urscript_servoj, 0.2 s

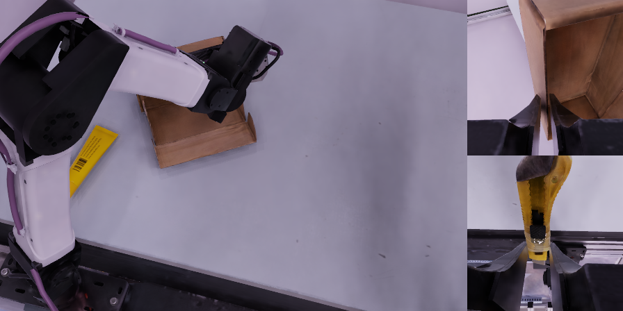R joints 15 90 97 -88 4 13, 253 -236 236, 18 -2 -98, 3 -100 3, 25. L joints -29 111 60 2 -53 49, 421 247 93, 73 51 -46, -39 -25 -89, 10. Camera -112 3 723, 49 13 -86, 25 -97 0
servoj([0.2607, 1.5779, 1.6955, -1.5284, 0.0638, 0.2331]) # right
rq_move(183) # right
servoj([-0.5134, 1.9348, 1.0409, 0.0288, -0.9214, 0.8496]) # left
rq_move(226) # left

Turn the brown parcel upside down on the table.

servoj([0.2486, 1.5582, 1.7386, -1.4505, 0.0730, 0.2313]) # right
rq_move(255) # right
servoj([-0.5131, 1.9348, 1.0409, 0.0299, -0.9227, 0.8498]) # left
rq_move(237) # left
